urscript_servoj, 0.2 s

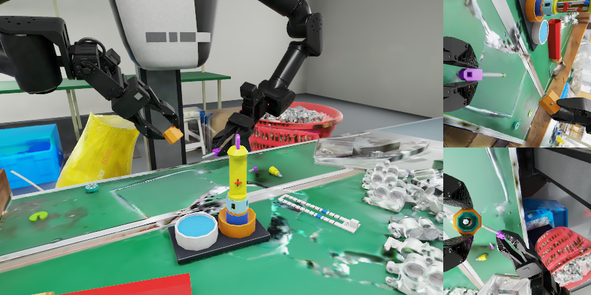R joints -11 -63 46 -124 28 -36 51, 162 -60 165, -22 66 -72, 29 75 59, 40. L joints -3 67 -88 -102 30 -34 7, 123 91 66, 39 -82 -41, -84 -50 22, 18. Camera 835 -222 366, -85 39 -34, 42 91 -2
servoj([-0.1900, -1.0959, 0.8072, -2.1606, 0.4876, -0.6285, 0.8830]) # right
rq_move(145) # right
servoj([-0.0545, 1.1724, -1.5339, -1.7879, 0.5173, -0.5957, 0.1205]) # left
rq_move(206) # left

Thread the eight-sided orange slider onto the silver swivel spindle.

servoj([-0.1851, -1.1234, 0.7801, -2.1304, 0.5740, -0.7495, 0.7631]) # right
rq_move(190) # right
servoj([-0.1192, 1.1771, -1.5226, -1.7764, 0.5593, -0.5729, -0.0351]) # left
rq_move(251) # left
